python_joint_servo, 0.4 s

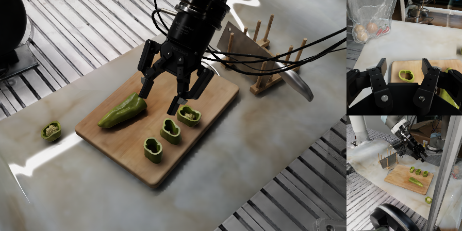R joints -23 -78 93 -69 -55 -133, 478 131 169, -19 72 -66, 98 20 -6, 62. Camera 136 399 712, 45 -40 -80, -65 -76 1
arm.servo_j([-0.393, -1.369, 1.623, -1.201, -0.967, -2.325])
arm.gripper.move(0.062)

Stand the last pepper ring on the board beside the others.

arm.servo_j([-0.393, -1.373, 1.621, -1.200, -0.968, -2.325])
arm.gripper.move(0.063)
